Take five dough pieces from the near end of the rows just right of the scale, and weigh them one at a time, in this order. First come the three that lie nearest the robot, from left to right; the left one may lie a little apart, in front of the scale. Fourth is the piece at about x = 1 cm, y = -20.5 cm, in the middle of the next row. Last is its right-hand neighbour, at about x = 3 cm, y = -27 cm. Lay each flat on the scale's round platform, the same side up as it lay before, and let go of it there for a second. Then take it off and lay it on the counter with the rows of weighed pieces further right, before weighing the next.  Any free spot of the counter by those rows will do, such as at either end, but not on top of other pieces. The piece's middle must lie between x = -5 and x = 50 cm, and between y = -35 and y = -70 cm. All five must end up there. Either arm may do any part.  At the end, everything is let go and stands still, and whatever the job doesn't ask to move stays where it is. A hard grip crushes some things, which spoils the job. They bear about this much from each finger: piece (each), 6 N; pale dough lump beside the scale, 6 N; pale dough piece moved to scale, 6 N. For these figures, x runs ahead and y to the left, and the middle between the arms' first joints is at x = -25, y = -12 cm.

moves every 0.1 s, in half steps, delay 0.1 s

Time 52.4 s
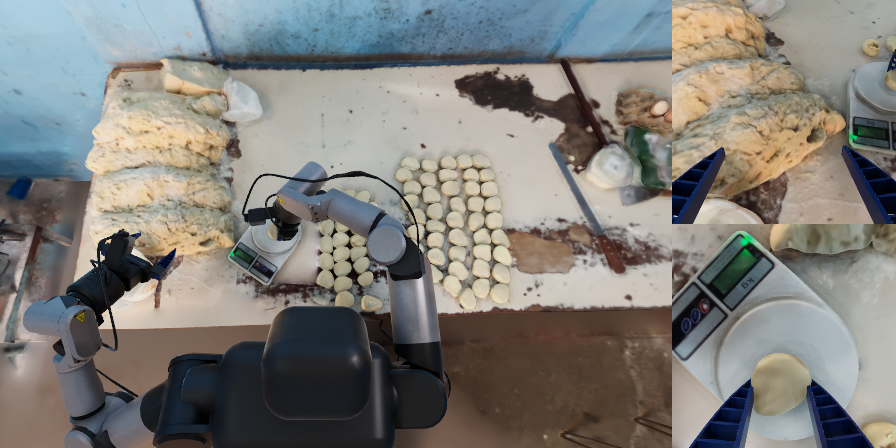C571 R458772338466594494483500599043e529689301 L384740321531560573592502460102e374732215

hold
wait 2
R506498503e504498500
R525500508502496498500e518496502
R557502517504492496500e538494504
R586506520505488494500e558492504
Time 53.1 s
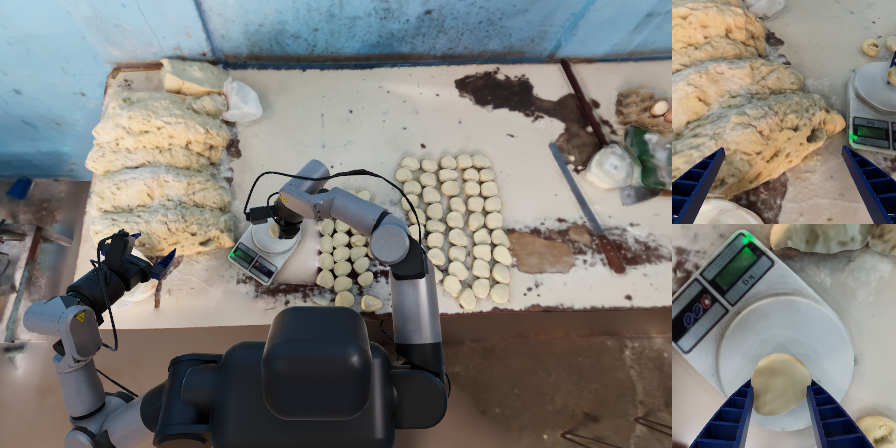C571 R461771339466594494481499598043e532688301 L384740321531560573592502460102e374732215

R615508521505486494500e576490501
R637510517505484494500e591488497
R656510509503482492500e603486490
R669512496503478492500e609486478
R679514481501478492500e616486467
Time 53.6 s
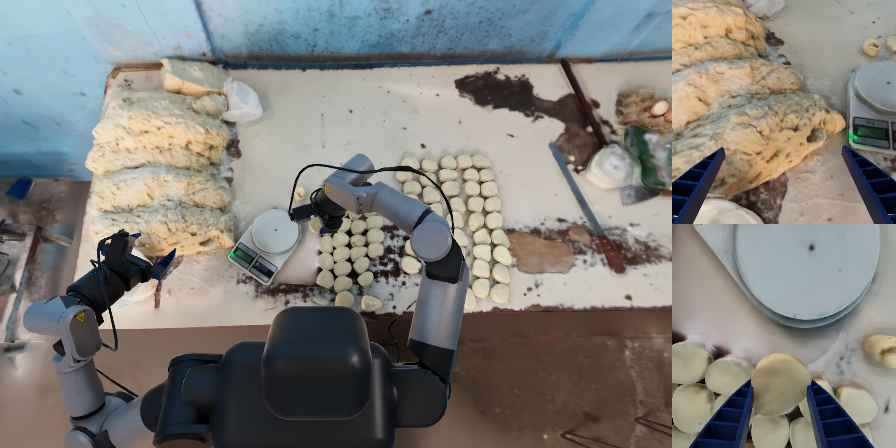C571 R493773343472596493465496594043e553685300 L384740321531560573592502460102e374732215

R685514461499478492500e619486455
R680514441497476494500e618484441
R674512424494476495500e611484428
R664510407494476497500e604482418
R649508396494478501500e595482409
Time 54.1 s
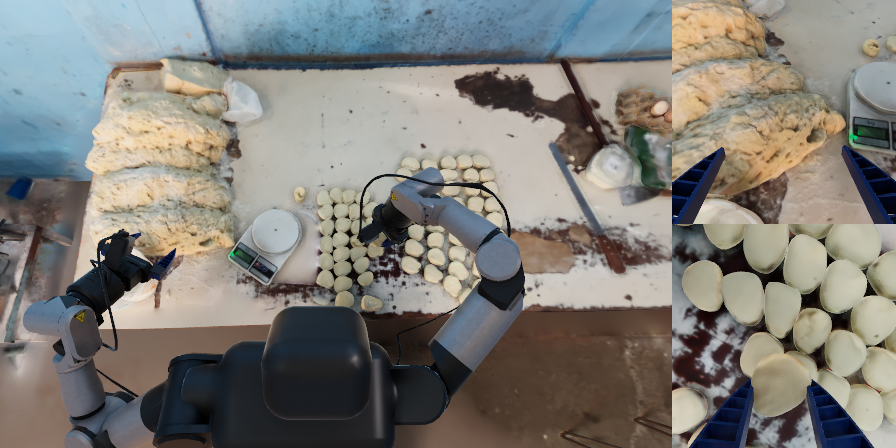C571 R542775327479597486442499582043e584680284 L384740321531560573592502460102e374732215

R631506386492480501500e582482403
R610504384492482503500e567482404
R589502388493482505500e553482407
R573500392493484505500e543484412
R553498405495486506500e532486423
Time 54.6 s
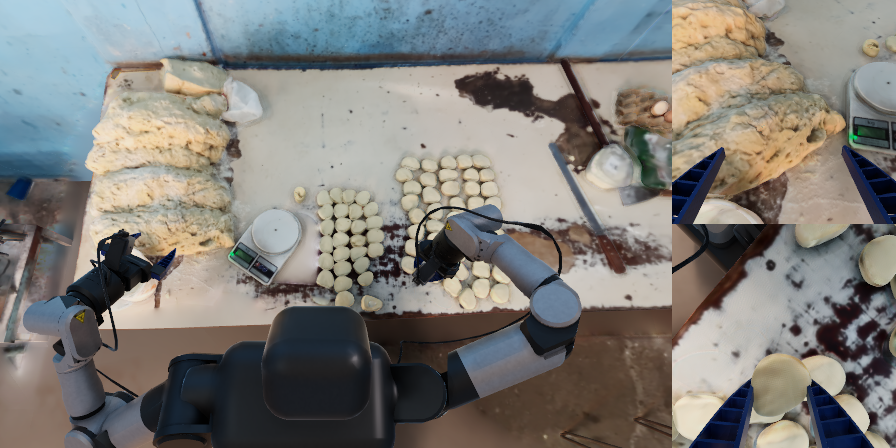C571 R566775302479595478429501571043e600676263 L384740321531560573592502460102e374732215

R537496423496490504500e520488436
R526498442498494504500e513492453
R513500465e507496473
R506502484e503498490
hold
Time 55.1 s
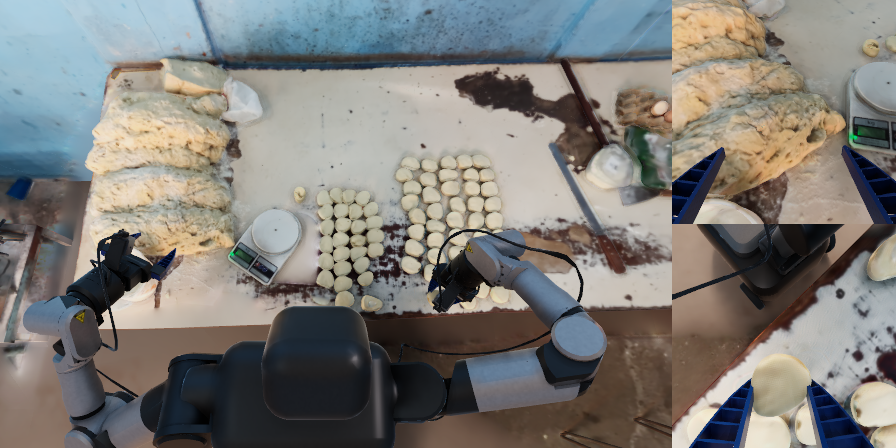C571 R574775287478594474425500566043e605674250 L384740321531560573592502460102e374732215

hold
hold
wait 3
R500512500
R500524500
R500530498
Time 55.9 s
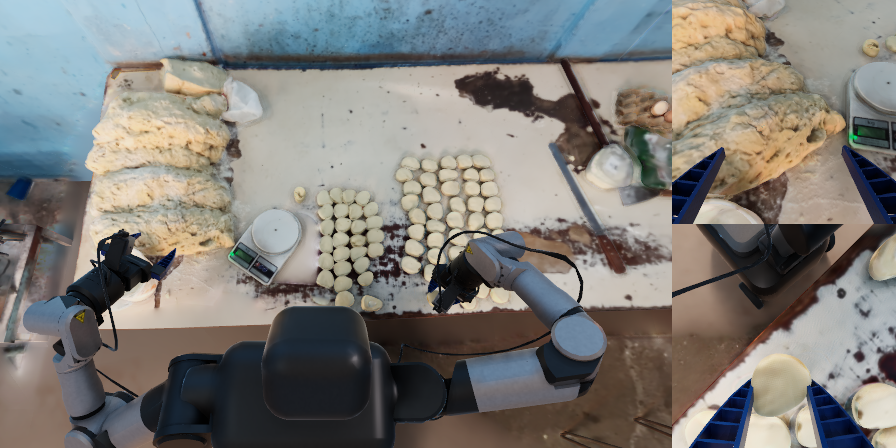C571 R573777287477594475424499565043e604674251 L384740321531560573592502460102e374732215

R502530498
R502530500
R502530498
R500524498
R500516498
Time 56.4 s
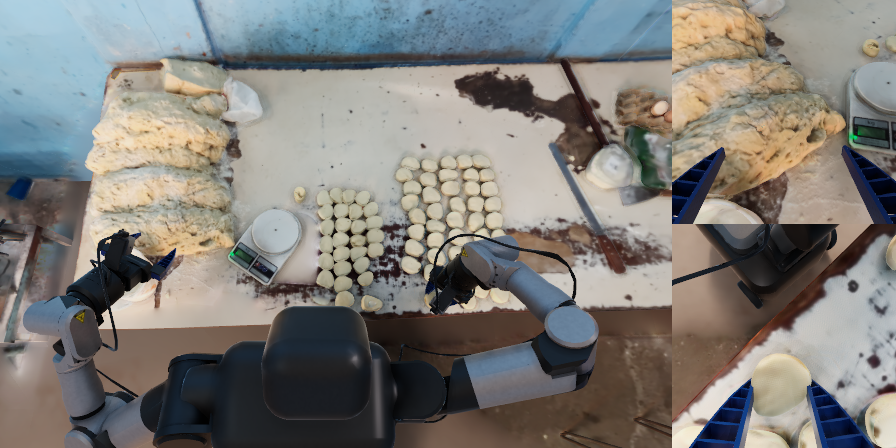C571 R574783287477594475424499566043e604676254 L384740321531560573592502460102e374732215

R502508500498498500517e504514502
R502504500498498500517e504512498
R500502500500500500510
hold
hold
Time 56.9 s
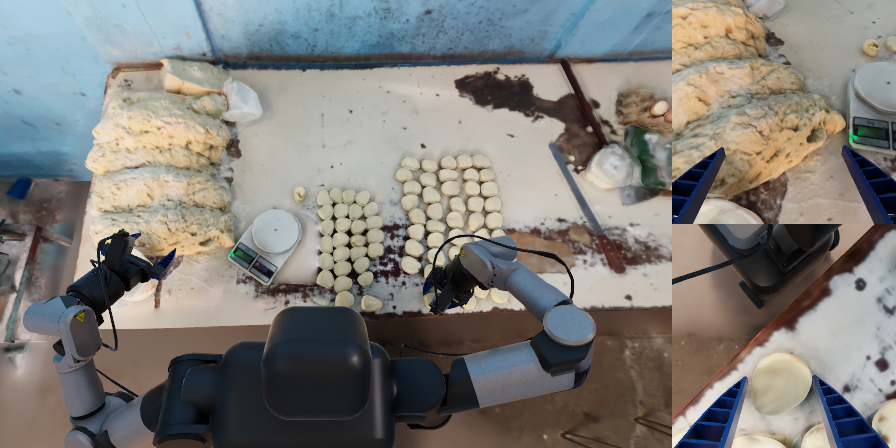C571 R574785287478594474424500565059e604678254 L384740321531560573592502460102e374732215

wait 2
R500482500
R500464500
R498456502500500500507
R498456502500500500507
R500474502500500500505
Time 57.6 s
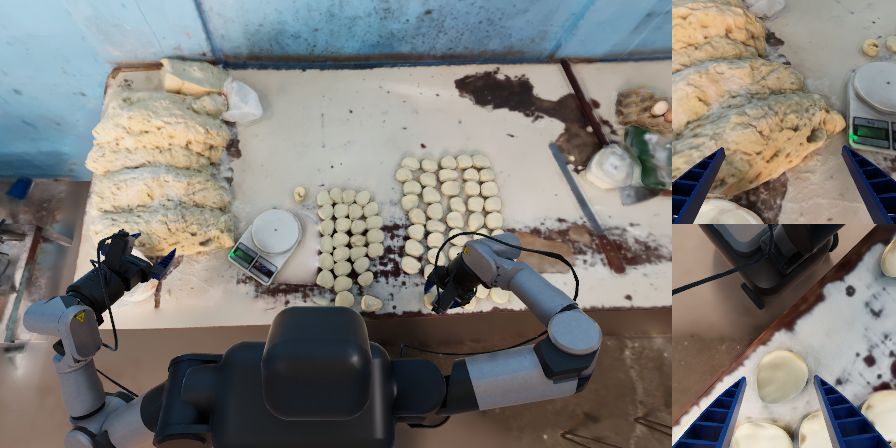C571 R574777287478594473424501565065e605676252 L384740321531560573592502460102e374732215

R500490502
hold
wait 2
R489500505500498500500e499502506
R464502515500492502500e494506526
R429506525500484502500e485514553
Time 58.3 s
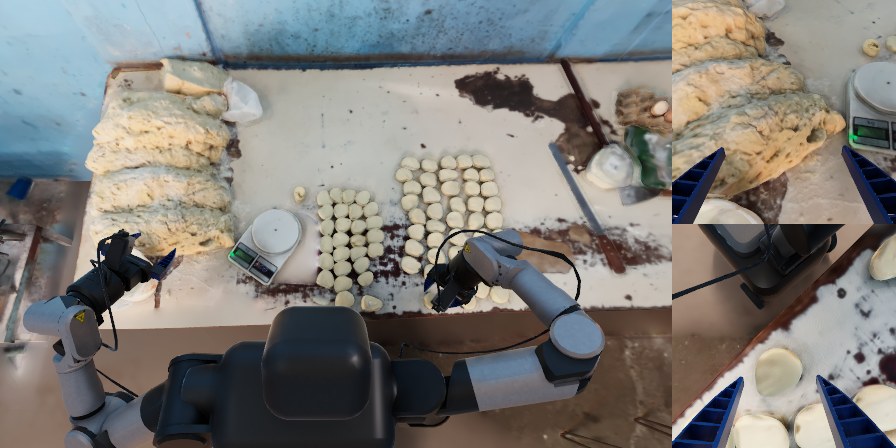C571 R571776289478594473423500564066e603676255 L384740321531560573592502460102e374732215

R396508532500478502500e475518576
R368504534502470502500e459520595
R351500526504466502500e444518603
R344496513504464500500e430514604
R348496497504462500500e416510600
